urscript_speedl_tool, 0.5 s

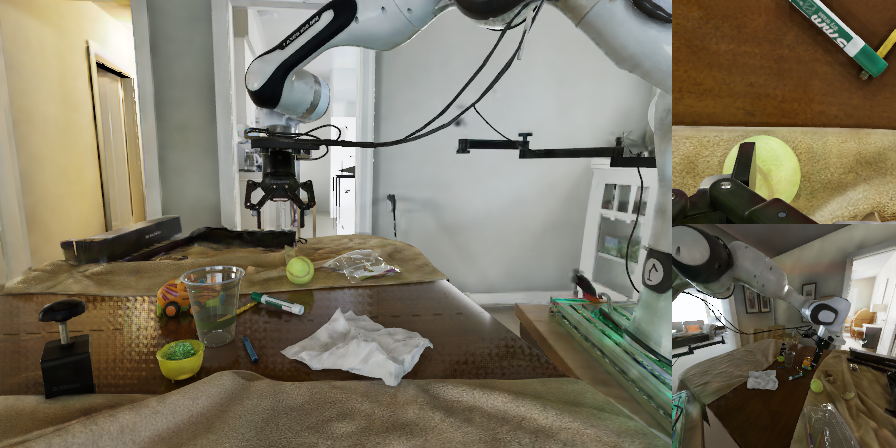R -118 141 781, 5 95 -29, -97 -2 -22, 88. Camera 282, 0 17 99, 100 0 0

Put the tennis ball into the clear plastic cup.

speedl(in_tool([-0.042, -0.036, 0.000, 0.05, -0.28, -0.08]), a=5)
rq_move(0)
